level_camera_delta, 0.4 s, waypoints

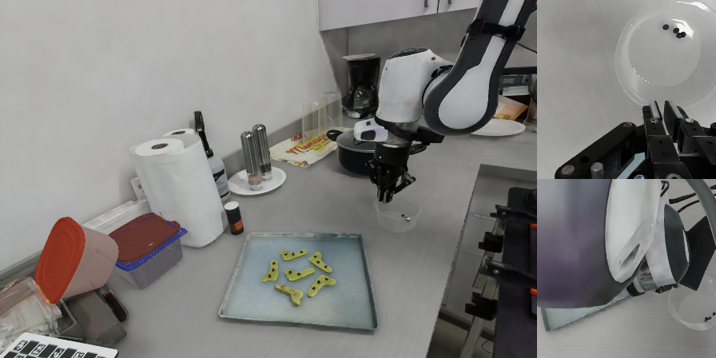R 245 396 598, -4 100 7, 51 8 -86, 12. Camera 488, -6 45 89, 99 13 0

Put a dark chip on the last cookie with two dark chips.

R540501514501514500499
